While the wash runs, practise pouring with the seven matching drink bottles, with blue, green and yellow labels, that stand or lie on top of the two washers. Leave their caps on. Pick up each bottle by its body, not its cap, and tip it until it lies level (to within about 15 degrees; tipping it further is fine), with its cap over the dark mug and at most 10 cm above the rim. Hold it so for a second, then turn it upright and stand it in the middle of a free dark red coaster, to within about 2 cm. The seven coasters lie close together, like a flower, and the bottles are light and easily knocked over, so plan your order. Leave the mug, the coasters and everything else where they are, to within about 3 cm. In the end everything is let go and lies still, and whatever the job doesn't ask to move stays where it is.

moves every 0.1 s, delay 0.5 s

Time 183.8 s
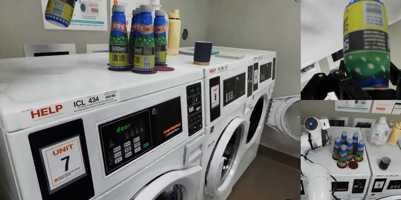C519 R433476428445567550417463457063e562476333

R537495501488500505490
R543492504487500506490
R538494503489500505490
R540494505490500505490
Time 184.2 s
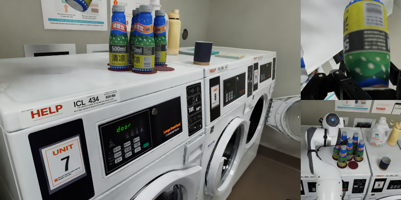C519 R448466433437567539423449463063e572470334

R540496505489500506490
R544497507488501506490
R538500505489501505490
R540501506489501505490
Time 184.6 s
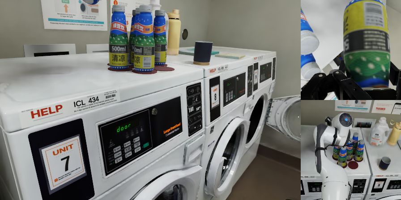C519 R458462437432566532427440468063e577468335

R541503506489501506490
R545504509488501506490
R539506507489501504490
R541508508489501505490
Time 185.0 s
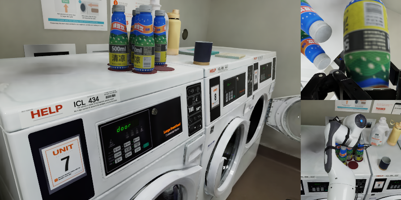C519 R468458441427564526431433473063e581467337

R542509509489502505490
R546511512488502506490
R540512509490502505490
R540515509490502505490
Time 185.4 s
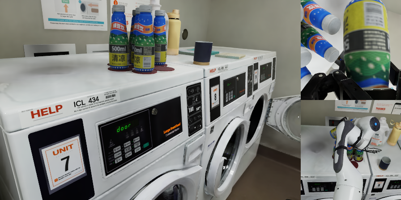C519 R479456446423560520436426478063e586466339

R540518509489502505490
R544520510488502506490
R538518508490502505490
R539521510490502505490
